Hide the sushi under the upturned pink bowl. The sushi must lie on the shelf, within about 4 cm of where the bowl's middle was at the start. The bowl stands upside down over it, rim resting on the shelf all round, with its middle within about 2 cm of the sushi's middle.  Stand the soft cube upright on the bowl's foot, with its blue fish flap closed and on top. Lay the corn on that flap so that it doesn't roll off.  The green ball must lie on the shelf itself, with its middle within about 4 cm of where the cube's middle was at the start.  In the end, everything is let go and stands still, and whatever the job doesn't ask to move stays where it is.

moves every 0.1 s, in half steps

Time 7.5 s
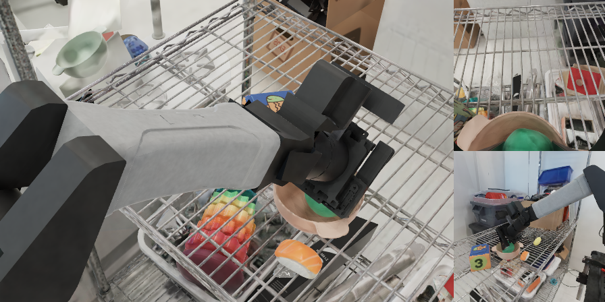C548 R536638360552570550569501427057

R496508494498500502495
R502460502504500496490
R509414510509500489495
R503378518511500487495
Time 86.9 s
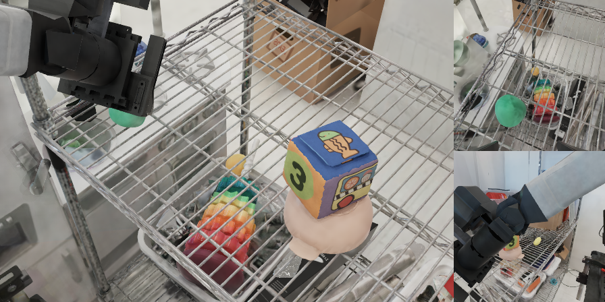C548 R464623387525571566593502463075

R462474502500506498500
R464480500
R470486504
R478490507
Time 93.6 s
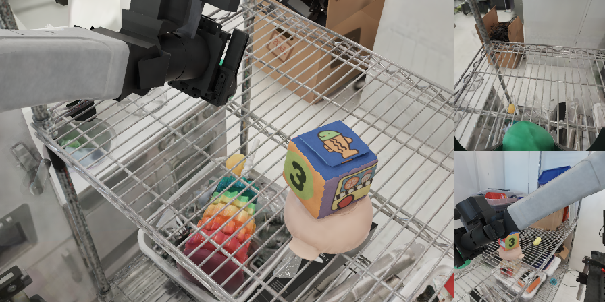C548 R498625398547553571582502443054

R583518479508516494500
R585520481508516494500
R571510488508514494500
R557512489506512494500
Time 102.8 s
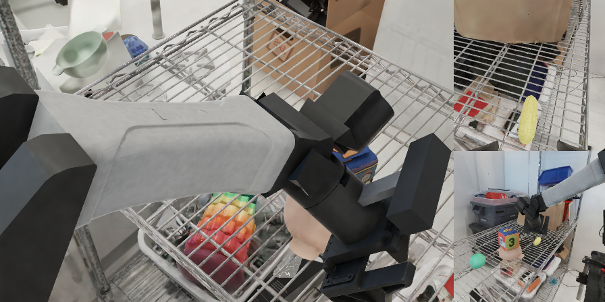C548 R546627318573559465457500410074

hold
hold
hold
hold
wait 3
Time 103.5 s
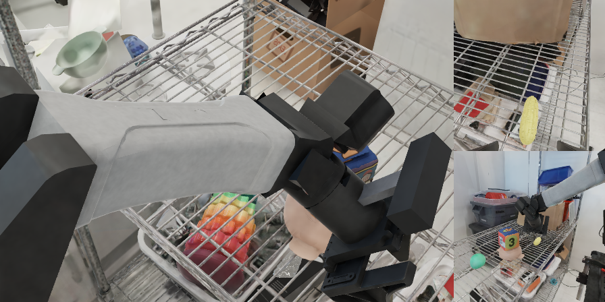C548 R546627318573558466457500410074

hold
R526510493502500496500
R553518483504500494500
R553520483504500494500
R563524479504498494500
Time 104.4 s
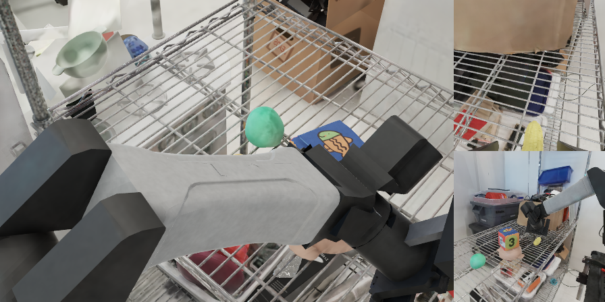C548 R559635312576555465455505411074

R508532504500494504500
R500536504498494506500
R498536504498494508500
R498536502498494508500
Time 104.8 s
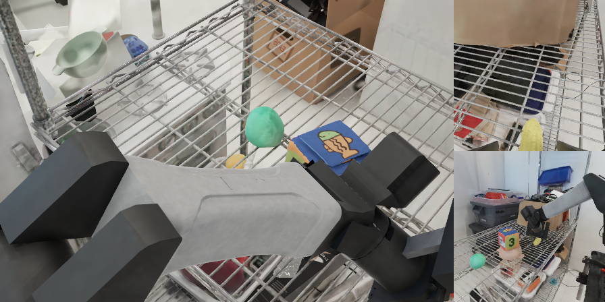C548 R559640312575556464455503411074

R496534502498494508500
R498526502500494506500
R500518504500496504500
R502512504
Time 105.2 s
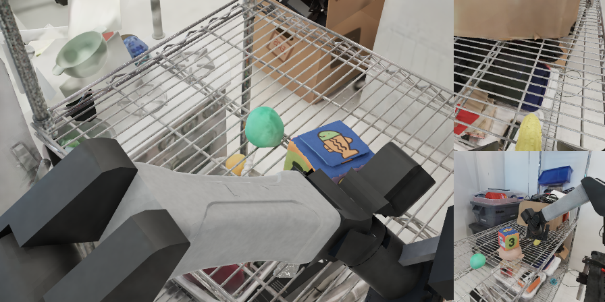C548 R558643312574557464456501410074

R500510502
R502508504500496504495
R502504504500496502495
R502504504500496502490
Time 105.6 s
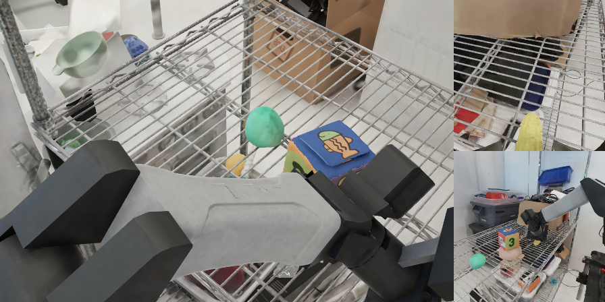C548 R558644312574558465457501410066

R502502502500498502490
R502502500500498502495
R502502500500500502490
R500500498500500502490
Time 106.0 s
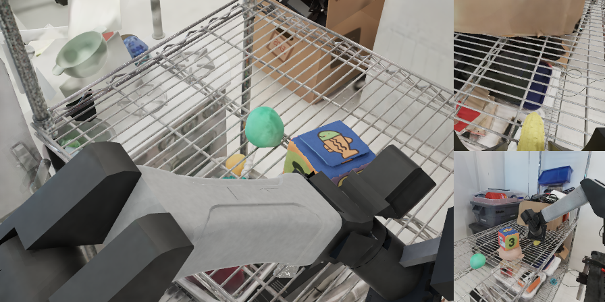C548 R559644312574558466458501409044

R498500496500500500490
R496500496500500502490
R496502496498500502490
R496500496498500502490
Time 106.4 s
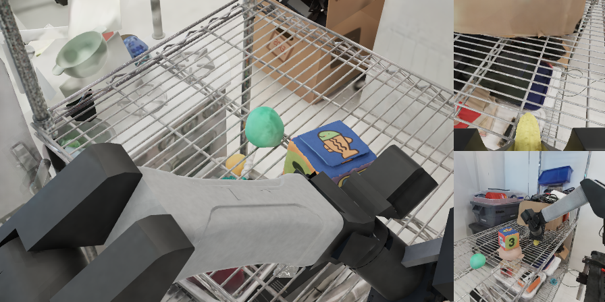C548 R559644312574558466458502409031

R496500496498500502495
R496500496498500502495
R504454504504500494490
R515408509509500485495
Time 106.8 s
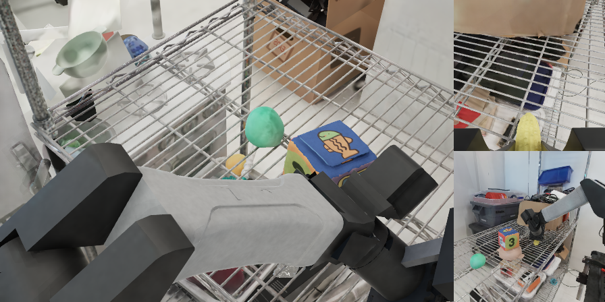C548 R559644312574558466458501409029

R519366515513498481495
R529326522517496475495
R531342524515496475505
R520344531513488477500
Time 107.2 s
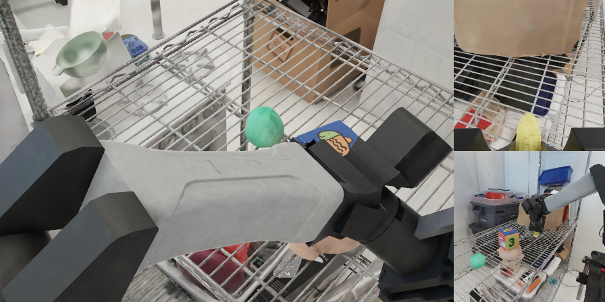C548 R561628314578555470459508409028

R504360538509480483500
R483376557505470490500
R470380576503464490500
R461390590502460492500
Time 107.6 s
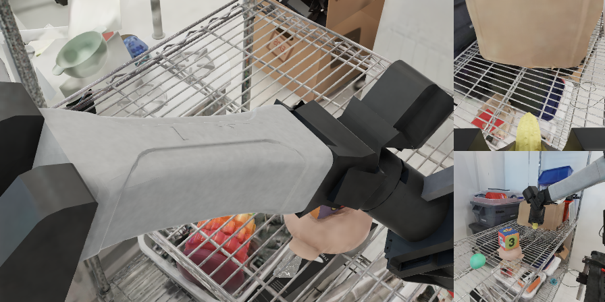C548 R559616318582554479470508405028

R453402601502460492500
R459416590502464494500
R458424580502468494500
R458424574502468494500
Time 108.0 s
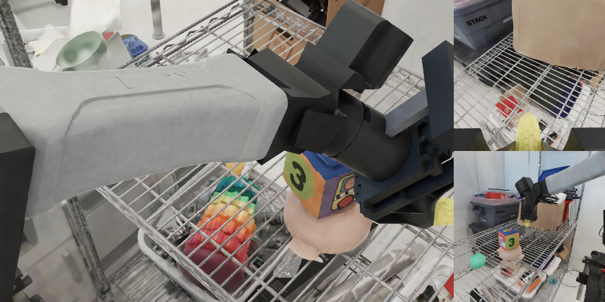C548 R552610331584554493487507401028

R460424570502470494500
R456424575502470494500
R450428583502468494500
R448432583502470494500
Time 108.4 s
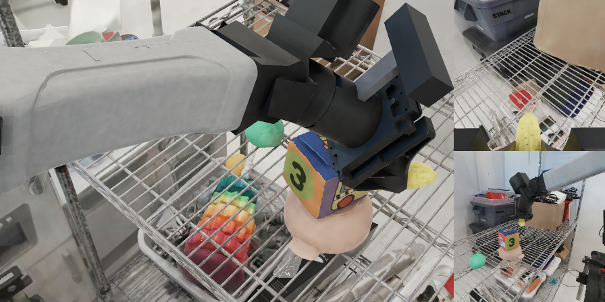C548 R545607342583555505503505400028

R449436587504468494500
R453438587504470494500
R466440572506476492500
R475456557504482494500
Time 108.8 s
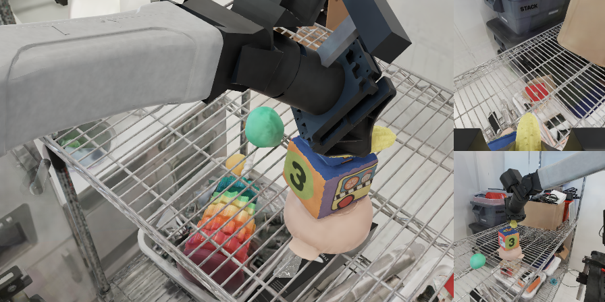C548 R537605353582556516517503401028

R482480545502486498500
R486492537500488498500
R492506529500492500500
R491522523498494502500
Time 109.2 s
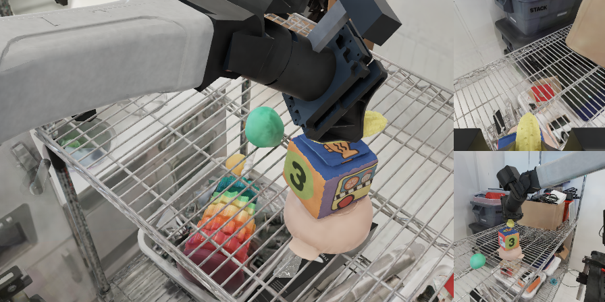C548 R536604356581556519521503402028

R493528518498494502500
R495522516498496502500
R497516516
R497510516
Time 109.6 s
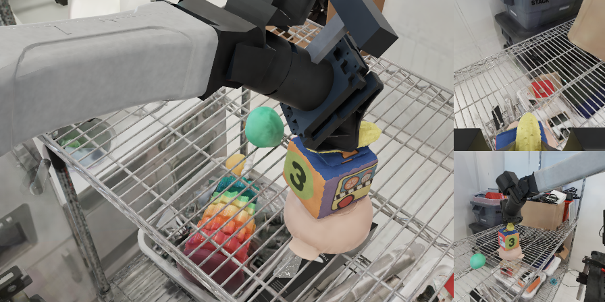C548 R535608356579558519522502402028

R497512516500498500500
R497514516498498500500
R497510516
R497504516
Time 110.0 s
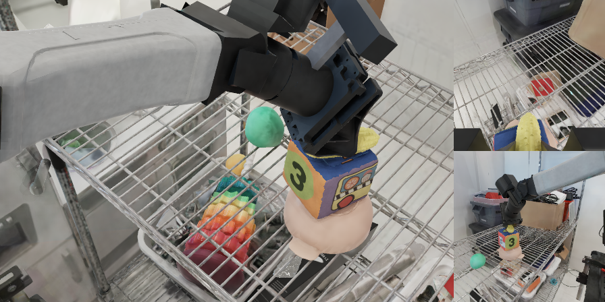C548 R535611357579559518522501402028

R497498514
R497498514
R497498512
R496498508
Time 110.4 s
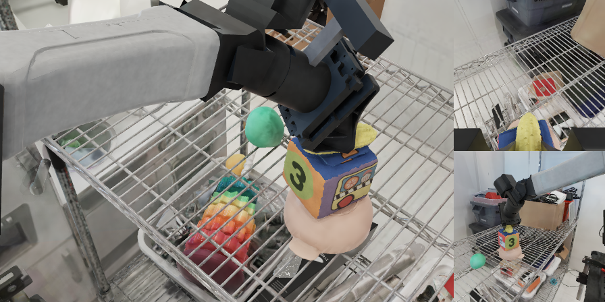C548 R535611358579558519523501403028

hold
hold
R504498496
R504498498
R504498498
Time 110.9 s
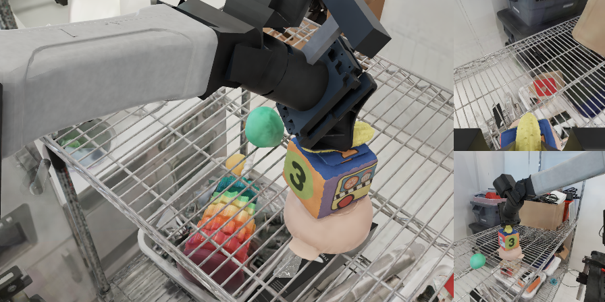C548 R535611359579558520524501403028

R504500498
R502500496
hold
R500500498500500500526
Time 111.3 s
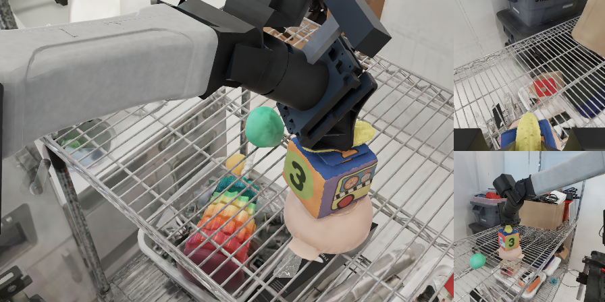C548 R535610359579558519523501403032

R500500498500500500526
R500500500500500500518
hold
hold
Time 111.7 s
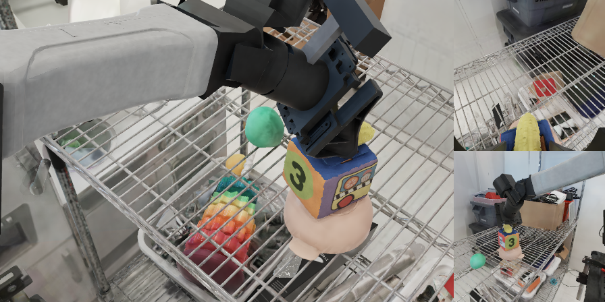C548 R535610359579558519523501403054

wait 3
R500458500508500494500
R500418500513500489500
R498380498517500485500
R498336500525500479500
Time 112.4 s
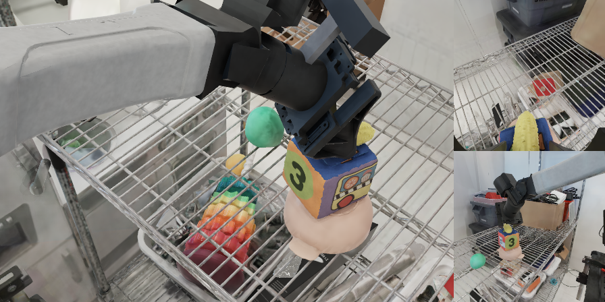C548 R534608358579557520523501403054

R500346504523500481520
R492344498523500481520
R482356493523500481511
R463380488519500485500
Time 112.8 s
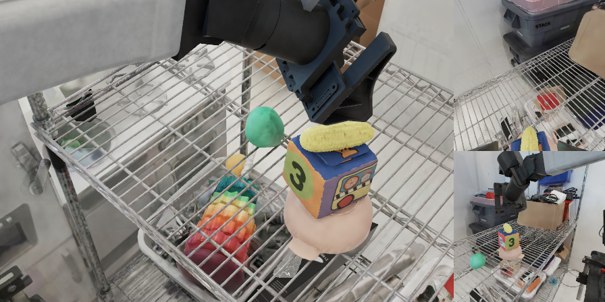C548 R533590357584549524523508403075

R449394485517500487500
R437416487515500489500
R435434489514500491500
R449450491512500493500
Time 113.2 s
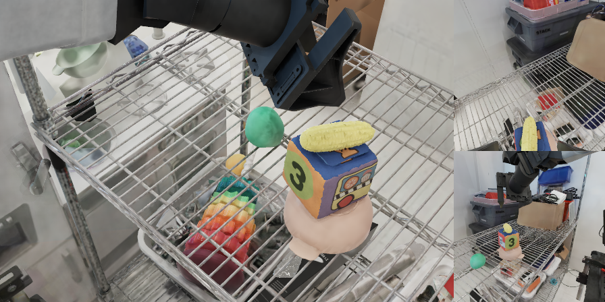C548 R525583355584547526525508403075

R464466494512502495500
R474476495510502495500
R476482495508502498500
R478478497508502498500
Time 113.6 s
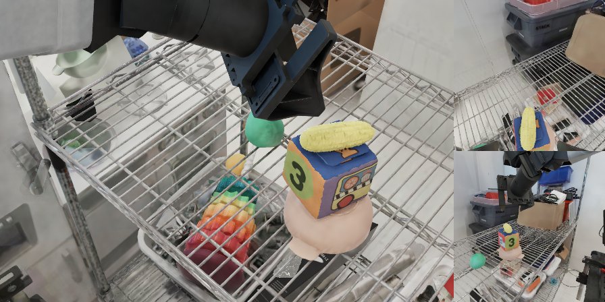C548 R520585353584548525525507403075

R480470499510502495500
R480466497512502495500
R482466497512502495500
R482466499512502495500
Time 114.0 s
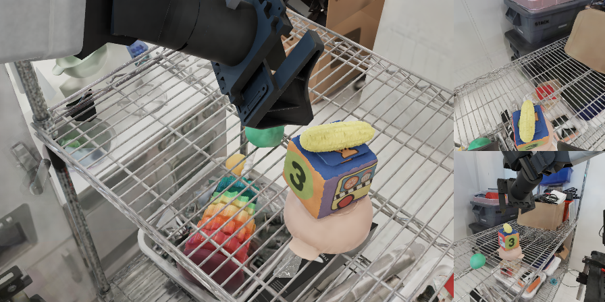C548 R518587353583550524524506403075

R484464501512502495500
R486462503512500495500
R490460503512500493500
R492458500512500493500
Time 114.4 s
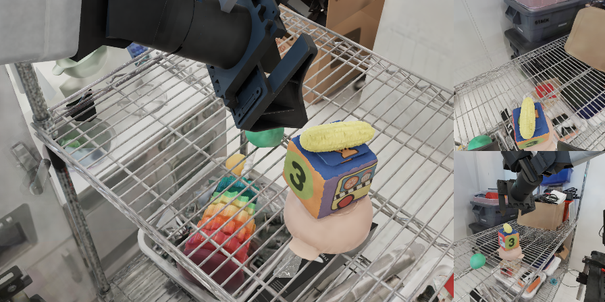C548 R517589353583550524524506403075

R494456502512500493500
R494454502512500493500
R494454502512500493500
R496458502512500495500
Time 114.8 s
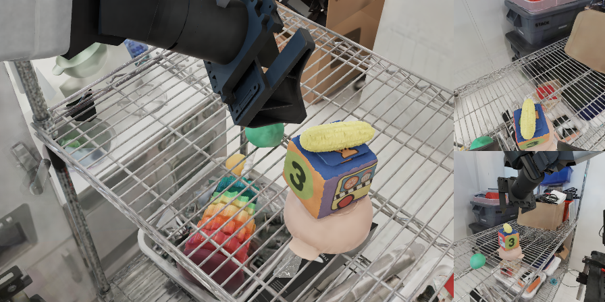C548 R516585353584548525524508403075

R498472504510502495500
R500494502
R500510500
R498516498
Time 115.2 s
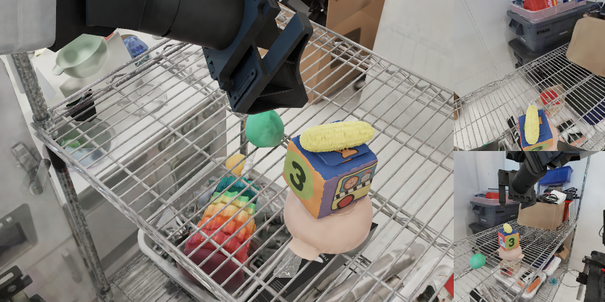C548 R516581353585545527524511404075

R500512498
R500512500
R500512500
R500510500
R500510500
R500510500
R500510500
R500510500
R500510500
R500510500
R500510500
R500508500
R500504500
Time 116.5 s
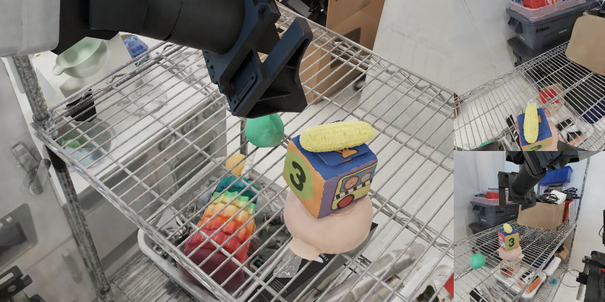C548 R516583353585546526524511403075

hold
hold
R500496500
R500496500
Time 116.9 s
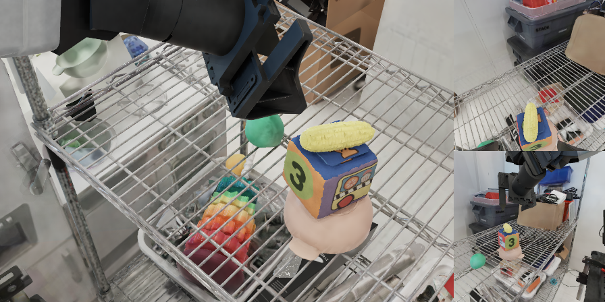C548 R516583353585546526524510403075

done
